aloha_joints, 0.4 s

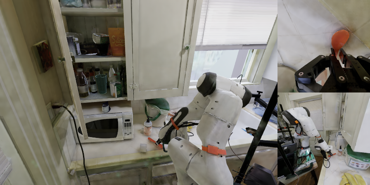R joints 73 -33 -134 -158 -21 197 -47, 338 -293 22, 50 -2 -87, 3 100 0, 18. Camera -63 431 824, 58 -71 -41, -77 -63 0
[1.280, -0.576, -2.344, -2.766, -0.365, 3.441, -0.814, 0.21]

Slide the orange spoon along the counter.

[1.282, -0.565, -2.344, -2.770, -0.364, 3.441, -0.809, 0.00]
